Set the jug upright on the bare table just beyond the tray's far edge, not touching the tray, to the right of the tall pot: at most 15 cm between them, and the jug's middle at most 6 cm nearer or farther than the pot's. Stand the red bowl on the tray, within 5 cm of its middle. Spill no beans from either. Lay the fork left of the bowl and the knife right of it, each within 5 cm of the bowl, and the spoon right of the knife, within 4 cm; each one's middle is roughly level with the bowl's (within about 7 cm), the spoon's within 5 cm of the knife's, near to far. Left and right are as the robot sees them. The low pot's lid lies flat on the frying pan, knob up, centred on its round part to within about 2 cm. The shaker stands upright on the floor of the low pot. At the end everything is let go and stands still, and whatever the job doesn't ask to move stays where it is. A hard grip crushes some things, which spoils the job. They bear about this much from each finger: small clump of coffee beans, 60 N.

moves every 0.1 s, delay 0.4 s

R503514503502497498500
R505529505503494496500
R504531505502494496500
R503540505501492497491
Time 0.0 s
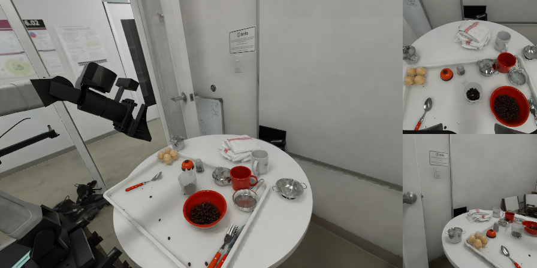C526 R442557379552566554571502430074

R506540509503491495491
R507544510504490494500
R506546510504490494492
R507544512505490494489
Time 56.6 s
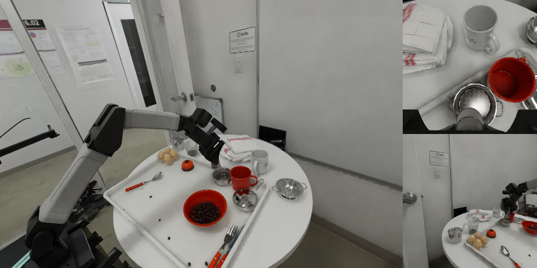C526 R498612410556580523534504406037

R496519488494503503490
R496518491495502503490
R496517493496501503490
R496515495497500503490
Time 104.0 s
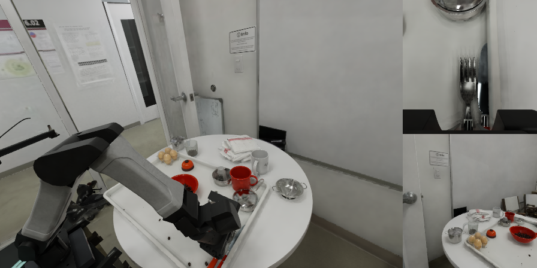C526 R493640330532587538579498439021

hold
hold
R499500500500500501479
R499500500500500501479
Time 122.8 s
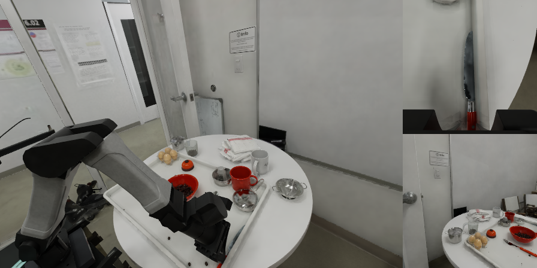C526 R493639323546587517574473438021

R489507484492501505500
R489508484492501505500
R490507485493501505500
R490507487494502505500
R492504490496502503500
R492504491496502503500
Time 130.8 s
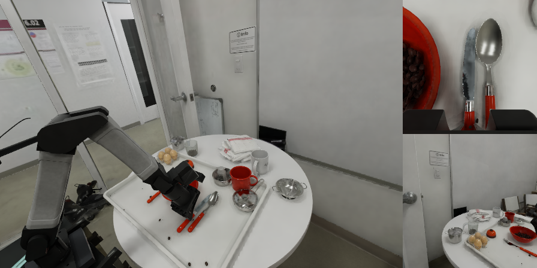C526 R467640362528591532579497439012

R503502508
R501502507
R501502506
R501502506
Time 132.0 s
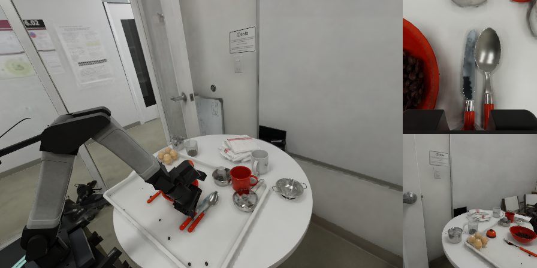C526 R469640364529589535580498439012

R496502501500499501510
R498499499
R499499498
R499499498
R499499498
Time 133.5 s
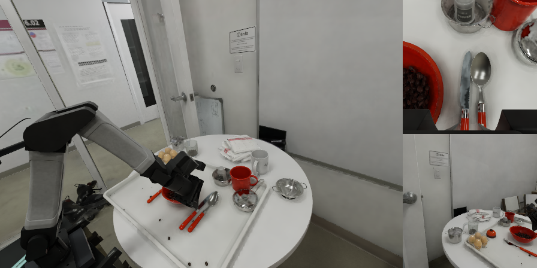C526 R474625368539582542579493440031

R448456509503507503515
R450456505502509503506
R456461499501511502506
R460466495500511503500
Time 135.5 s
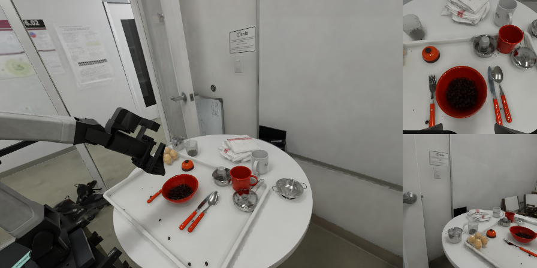C526 R446589375548574547571499430074

hold
hold
hold
hold
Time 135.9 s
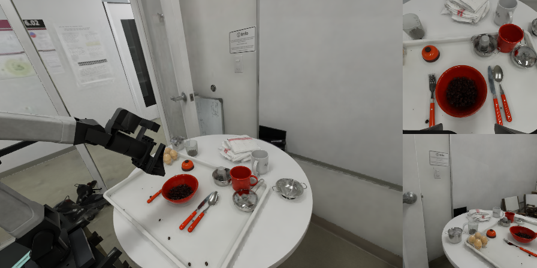C526 R446589375548574547571499430074

hold
hold
hold
hold
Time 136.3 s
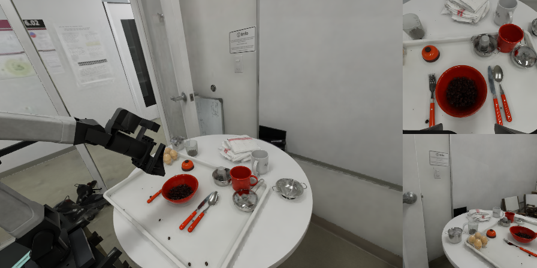C526 R446589375548574547571499430074

hold
hold
hold
hold
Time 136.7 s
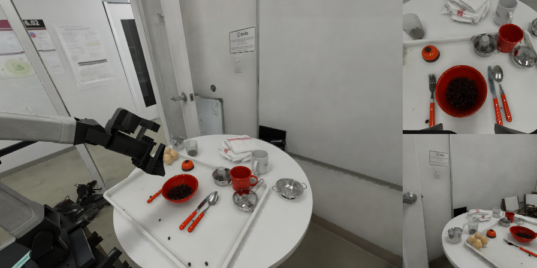C526 R446589375548574547571499430074

done
